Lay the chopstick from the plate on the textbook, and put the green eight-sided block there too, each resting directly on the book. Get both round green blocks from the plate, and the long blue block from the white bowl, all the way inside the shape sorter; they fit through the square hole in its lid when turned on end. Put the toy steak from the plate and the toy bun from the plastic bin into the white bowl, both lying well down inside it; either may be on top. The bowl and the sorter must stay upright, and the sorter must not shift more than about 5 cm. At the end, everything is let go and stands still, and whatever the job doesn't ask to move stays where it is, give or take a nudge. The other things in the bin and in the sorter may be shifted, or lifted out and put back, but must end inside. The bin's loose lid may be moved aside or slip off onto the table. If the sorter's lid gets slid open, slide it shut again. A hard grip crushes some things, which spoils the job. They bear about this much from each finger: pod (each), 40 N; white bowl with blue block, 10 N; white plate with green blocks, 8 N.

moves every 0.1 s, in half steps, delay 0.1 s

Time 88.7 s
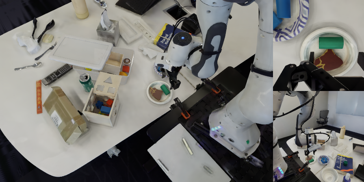C563 R542721375501600501549500413078e564556357

hold
hold
hold
hold
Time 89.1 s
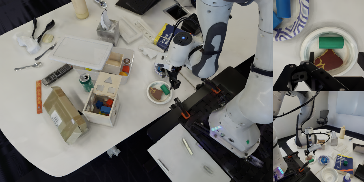C563 R542721375500600500548500412078e564556358

hold
hold
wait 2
R496530498
R496560500
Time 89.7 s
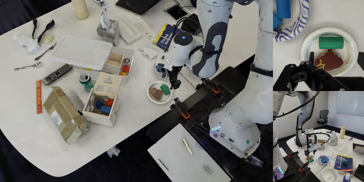C563 R542721375500600500548500412078e563557358

R498572502498498498500e406576506
R500586502e398592504
R500590508
R503576514
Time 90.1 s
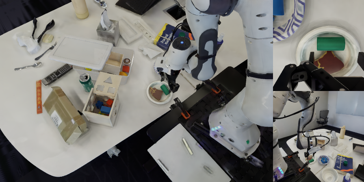C563 R541729373499600498549499413078e553565359

R505562516
R503540516
R503520518506498498500
R503506520506498498500
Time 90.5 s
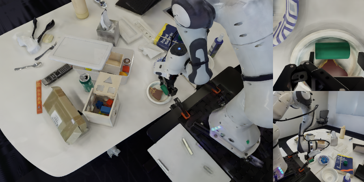C563 R541738373500600497548497412078e545575360

R503500520506498498500
R503496518506500500460
R505496516506500498460
R505498512504498498460
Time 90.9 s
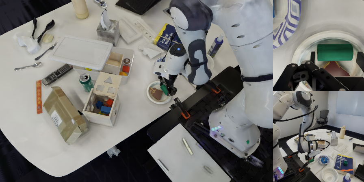C563 R541739374500600498548498412069e544576359

R504498504502498498460
R506498500502498500460
R508498500500498500460
R506500498500500500460e504496502
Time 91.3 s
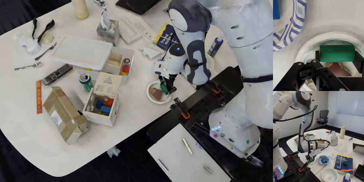C563 R541739375500600500548500413060e543576358

R504500496
R502500496
R498498492
R498498494
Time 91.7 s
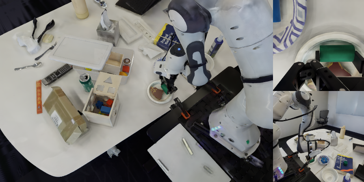C563 R542739376500600500549500413060e543576358

R498458494
R498418496
R500380500
R502350508
